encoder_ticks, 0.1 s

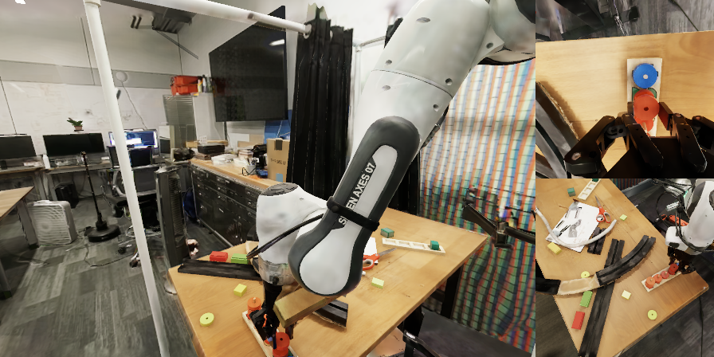R joints 1 8 19 -149 -9 157 43, 412 159 54, 0 0 -100, 25 97 0, 36. Camera 134 463 518, 69 -68 -24, -71 -71 -3
2062,2138,2264,355,1946,3833,2535,36

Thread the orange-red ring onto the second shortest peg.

2063,2141,2264,358,1945,3829,2536,0
